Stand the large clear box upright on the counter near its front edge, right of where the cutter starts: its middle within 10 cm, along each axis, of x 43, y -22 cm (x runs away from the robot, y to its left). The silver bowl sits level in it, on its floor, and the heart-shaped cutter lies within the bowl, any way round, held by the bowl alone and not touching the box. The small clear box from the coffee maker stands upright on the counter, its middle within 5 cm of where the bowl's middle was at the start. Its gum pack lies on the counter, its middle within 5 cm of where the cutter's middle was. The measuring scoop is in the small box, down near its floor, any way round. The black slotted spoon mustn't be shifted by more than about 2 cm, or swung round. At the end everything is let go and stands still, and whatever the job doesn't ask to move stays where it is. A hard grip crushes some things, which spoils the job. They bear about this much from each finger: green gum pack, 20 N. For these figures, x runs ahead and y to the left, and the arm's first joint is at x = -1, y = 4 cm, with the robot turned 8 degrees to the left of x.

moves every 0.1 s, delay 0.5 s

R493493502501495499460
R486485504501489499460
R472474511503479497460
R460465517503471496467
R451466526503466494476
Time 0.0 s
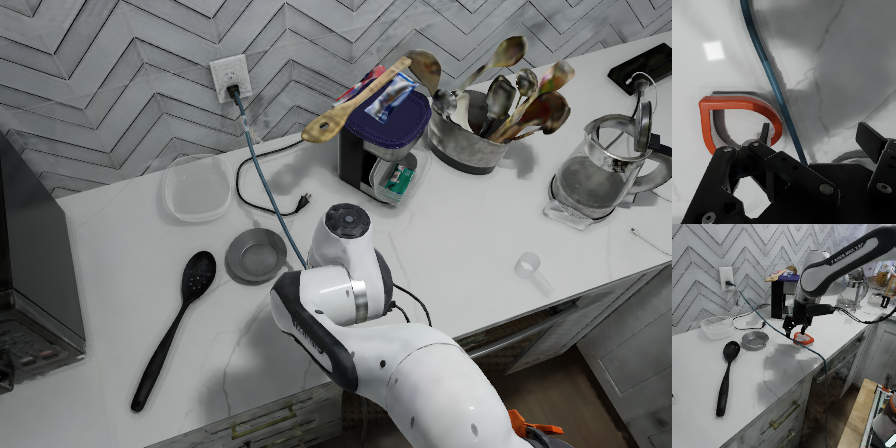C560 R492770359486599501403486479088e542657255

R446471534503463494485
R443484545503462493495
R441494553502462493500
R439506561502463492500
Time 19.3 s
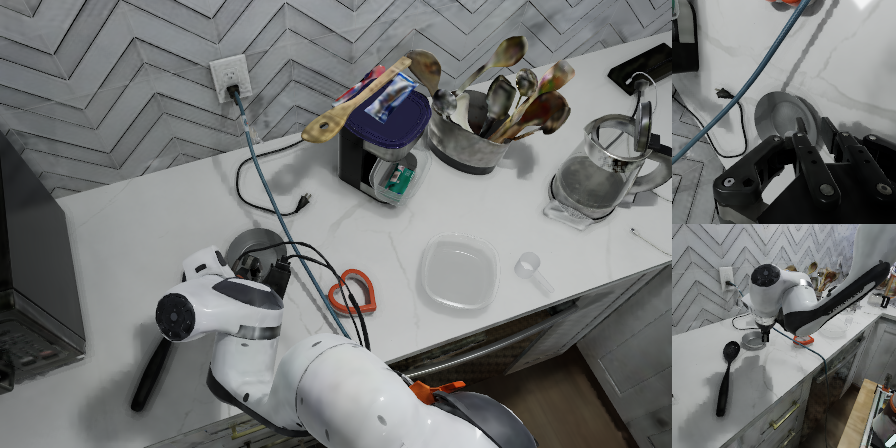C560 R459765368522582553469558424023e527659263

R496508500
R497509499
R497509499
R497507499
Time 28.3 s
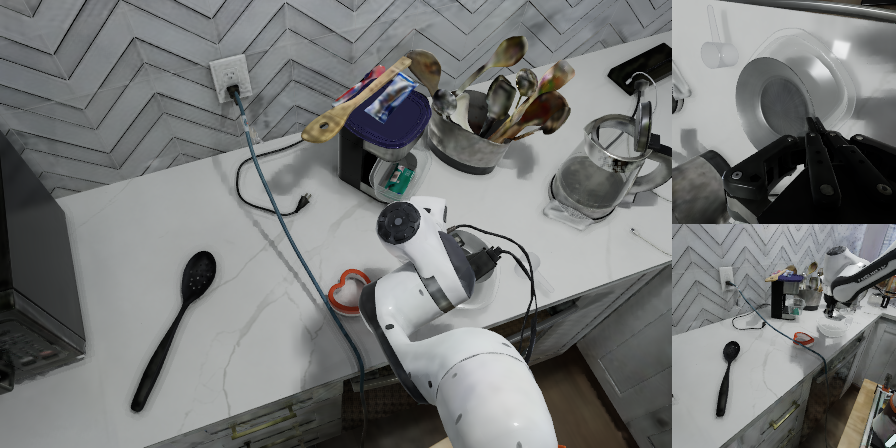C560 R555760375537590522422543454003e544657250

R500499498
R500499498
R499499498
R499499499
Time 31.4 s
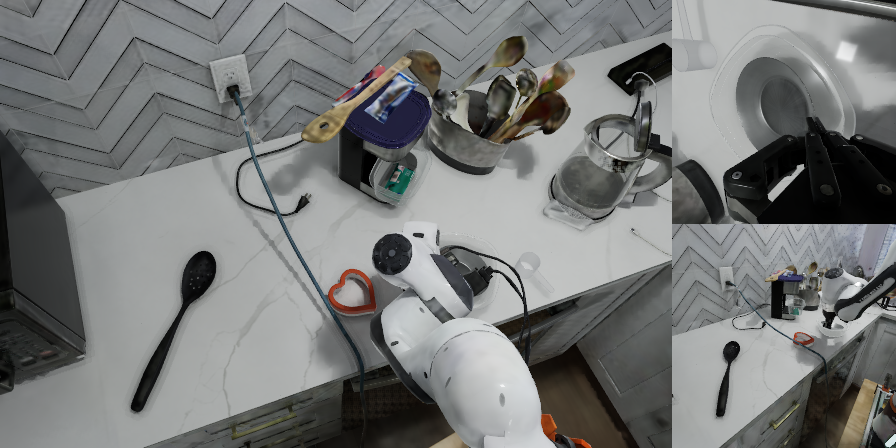C560 R557777374540588525426547452004e542657258

hold
hold
hold
hold
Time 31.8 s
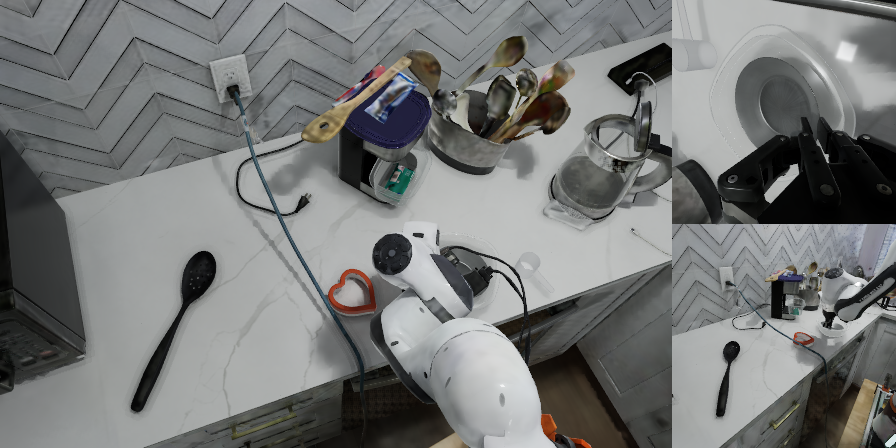C560 R557777374540588525426547452014e542657258

hold
R498492499
R495485497
R493470495
R491458493
R473457493494501507522
R455462493490503513522
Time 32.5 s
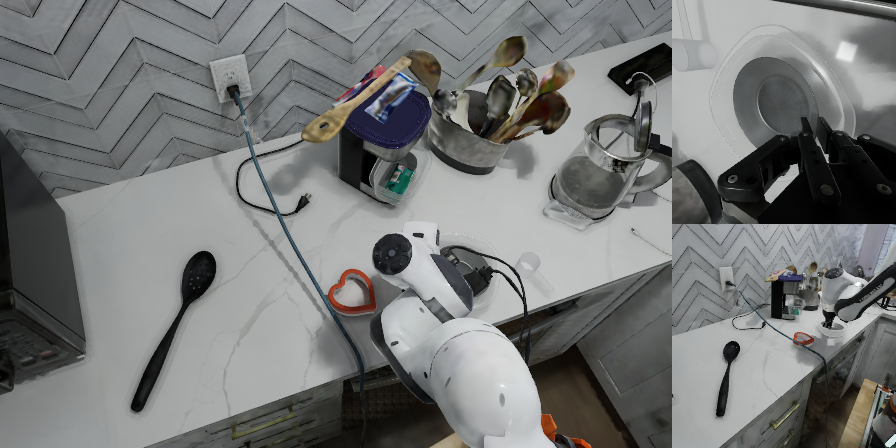C560 R557777374540588525426547452014e542657258

R436480496486504520519
R426497500483505524510
R428508503483505524500
R434514506483504523500
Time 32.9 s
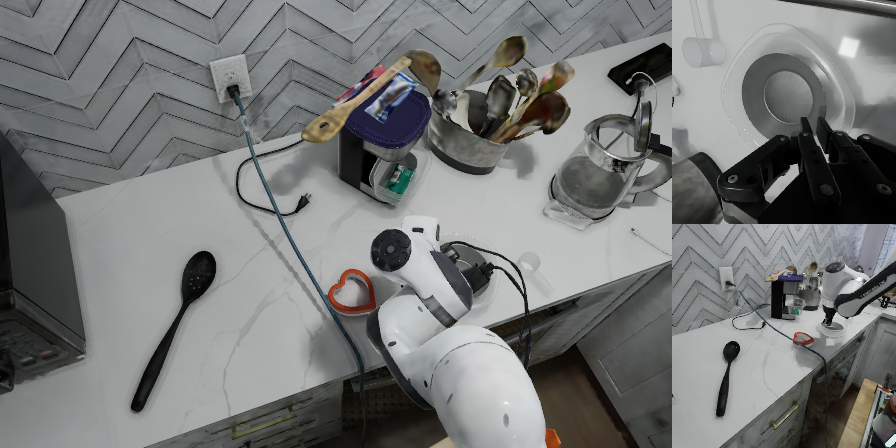C560 R555769374539588527425547454015e542657253

R449515508485503518500
R460514507487502514500
R476510506490501509500
R486506503493499505500
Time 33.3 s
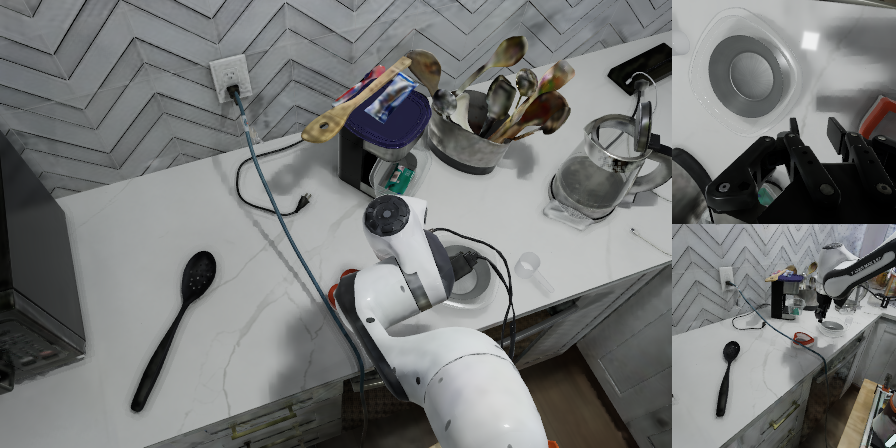C560 R537761373521596517415526455036e543657251

R493503501495499503500
R495502500495498502500
R495502499496498502500
R495502499496498502500
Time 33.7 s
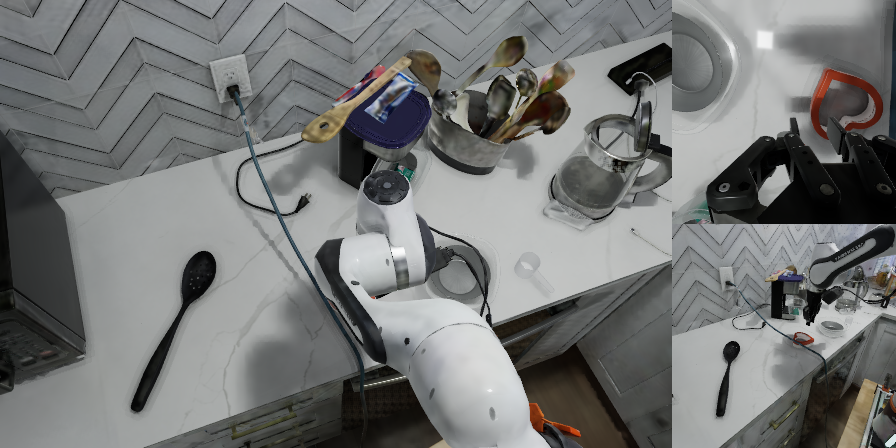C560 R522764374504600505410505458036e541657259

R496503500497499502500
R498503500
R499502501
hold
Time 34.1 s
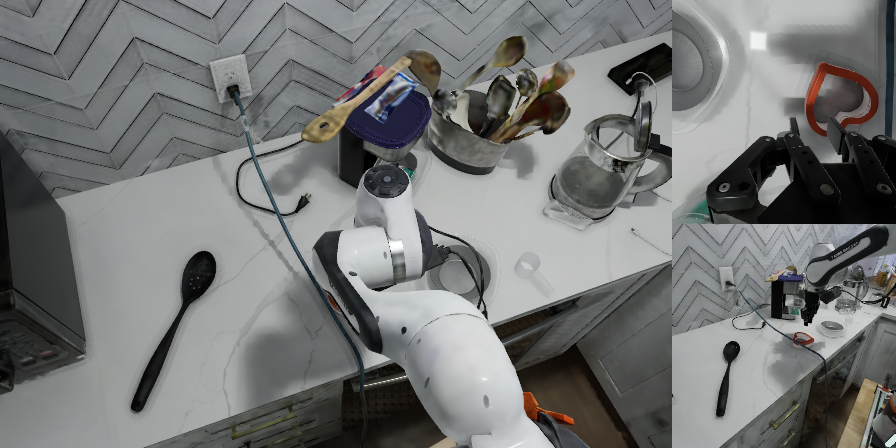C560 R520765375501600503409503458036e541658261

hold
hold
hold
hold
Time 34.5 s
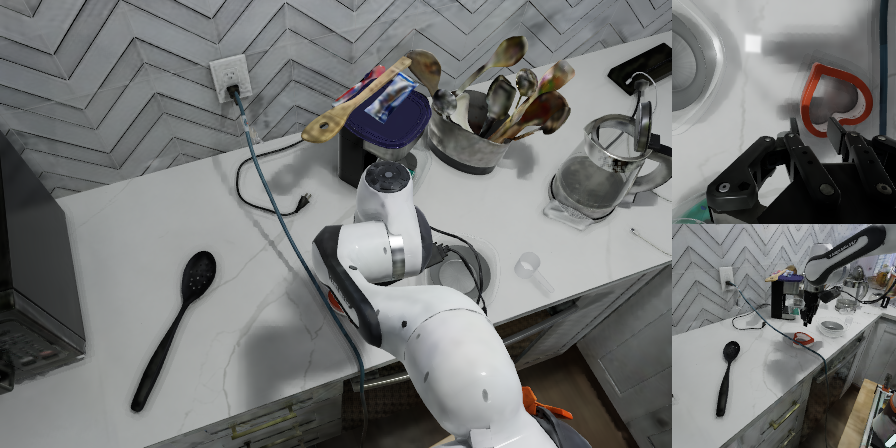C560 R519766374500600501410500457036e540658263

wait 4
R501507498
R501514498
R501528498
R501540500
R500544502
R500542503
R500535503
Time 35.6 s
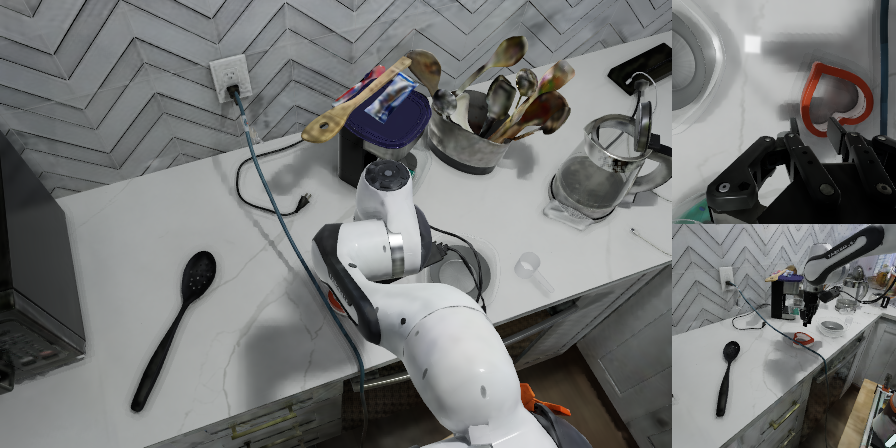C560 R519766375500600500410500457036e540658264

R500527503
R500518503
R499511502
R499506502
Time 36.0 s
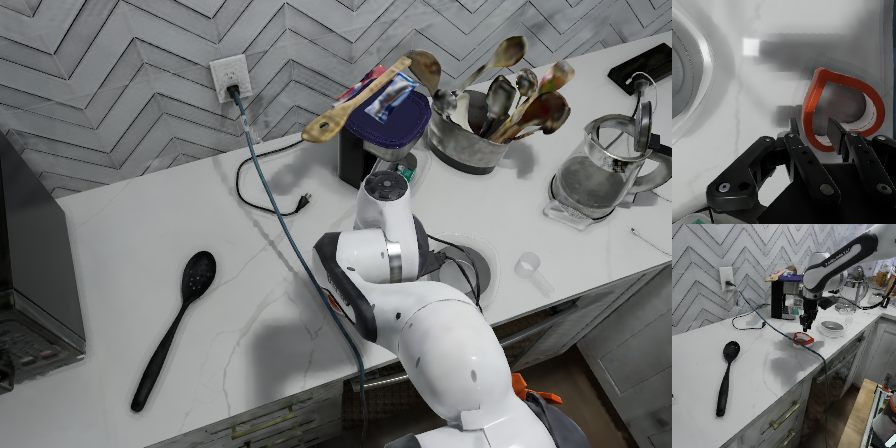C560 R519775374500600498410499457036e539658267

R499504502
R499504502502499500464
R499504502502499500464
R500504501502499500467
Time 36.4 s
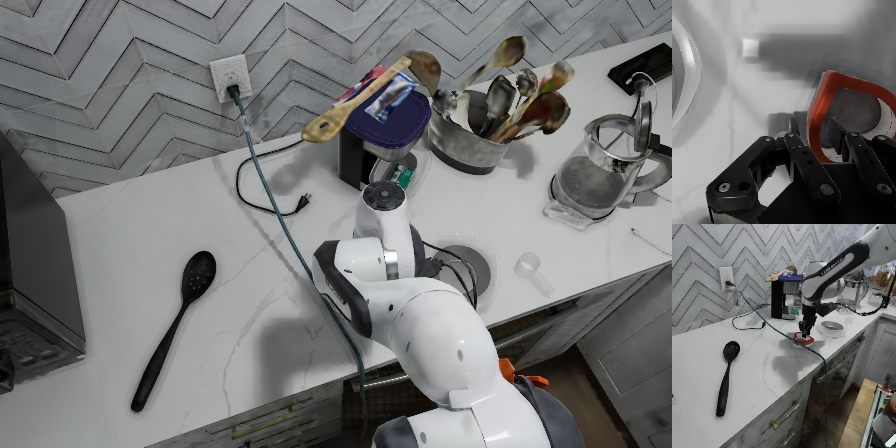C560 R519782374500600498410499457036e538659271

R500504500501499500477
R501503499501500500486
R501503499501500500487
R501503499500500500487
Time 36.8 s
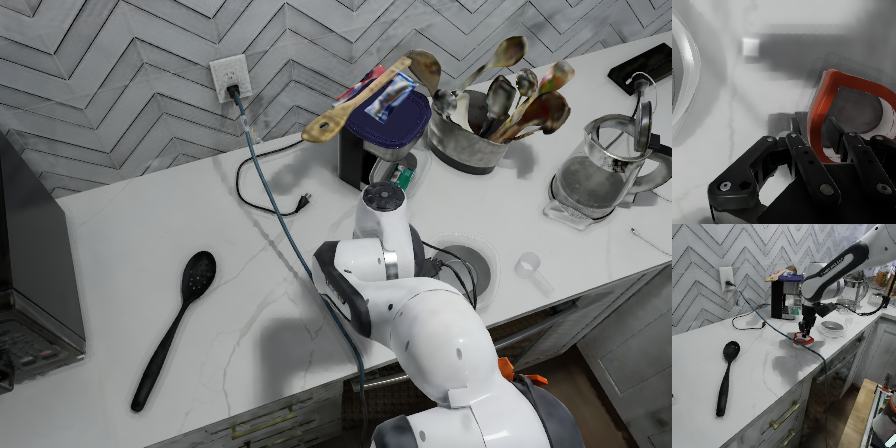C560 R519782374500600499410499457024e537659271

R501503499500500500487
R501503499
R501503499
R501503499
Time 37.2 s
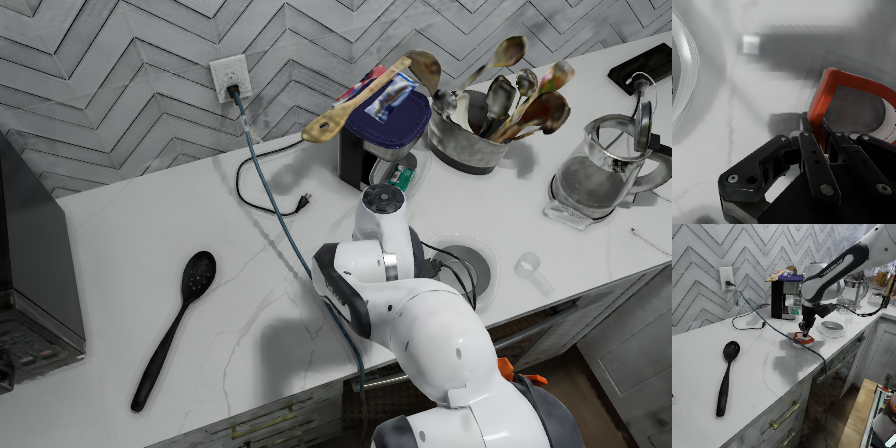C560 R519782375500600500410500457013e537659271

R501503499
R508497502
R516491505
R524470508
R530450510
R541439512
R552436511
R568447511
R579459511
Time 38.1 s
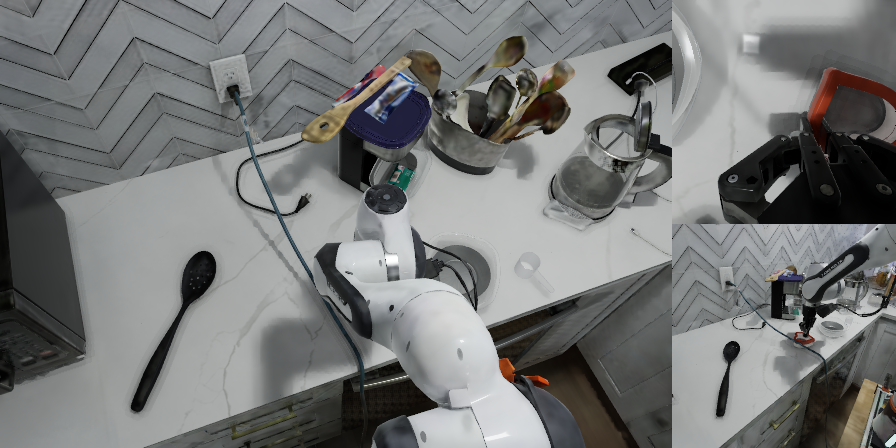C560 R520782375499600500410500457013e538659270

R584469511497500498490
R585473512497499497490
R580485514497499497490
R575496516496499498490
